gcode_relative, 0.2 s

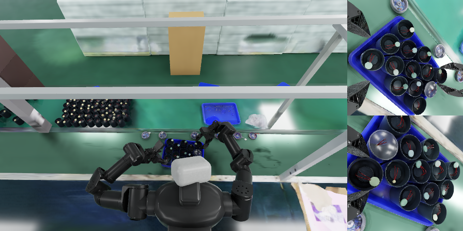R 506 -110 66, -22 52 -83, 92 39 0, 62. L 379 150 144, 35 -44 -83, -78 -63 0, 82. Camera -143 42 1420, 57 3 -82, 2 -100 -3

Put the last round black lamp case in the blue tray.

T1 G91 G1 X0.2 Y0.2 Z-3.8 A0.0 B0.0 C0.0 S22.2
T2 G91 G1 X0.0 Y0.0 Z0.0 A0.0 B0.0 C0.0 S82.2
